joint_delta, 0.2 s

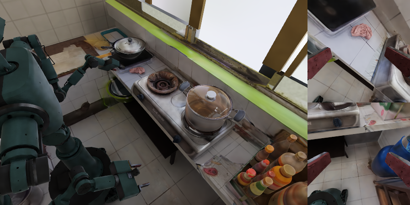R joints 70 -84 72 131 -18 -61 -157, 329 -425 145, 79 -1 -61, -3 -100 -3, 86. L joints -90 -118 95 -121 34 72 -43, 513 423 129, 72 17 -67, 61 -62 49, 86. Camera 252 -697 963, 30 59 -75, 89 -46 -1

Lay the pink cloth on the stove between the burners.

L337488414652524570380500
